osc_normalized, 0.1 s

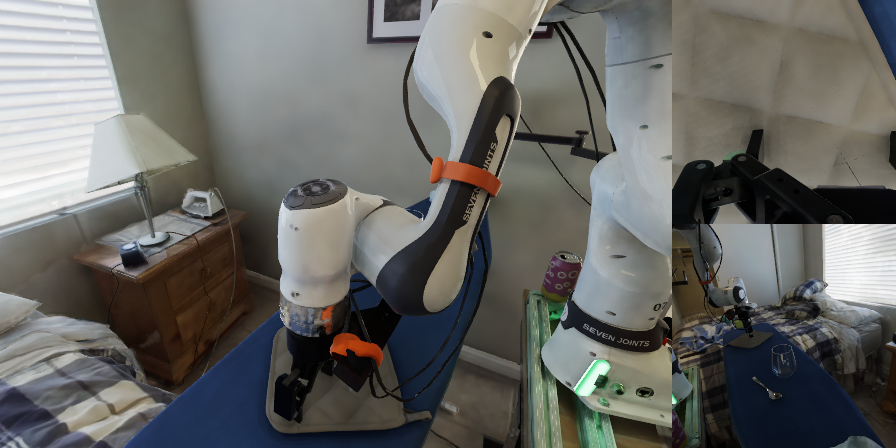R 404 301 -14, 7 0 -100, 4 100 1, 88. Camera 207 597 454, 41 -80 -43, -89 -45 -1

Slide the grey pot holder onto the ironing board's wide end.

[0.016, 0.073, -0.001, 0.000, 0.000, 0.000, -0.99]
